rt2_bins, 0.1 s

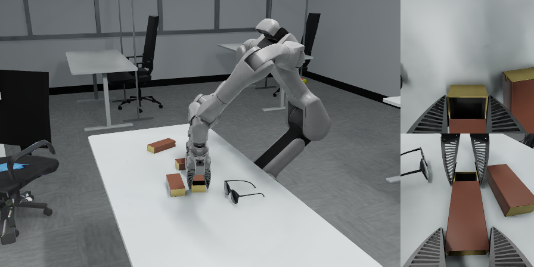R 391 31 23, 21 67 -71, 95 -30 0, 82. L 435 174 24, -9 -28 -96, 96 -30 0, 70. Camera 983 1685 861, -32 -88 -34, -94 35 0

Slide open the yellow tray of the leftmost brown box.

0 128 128 128 128 128 128 139 128 130 128 128 128 128 138
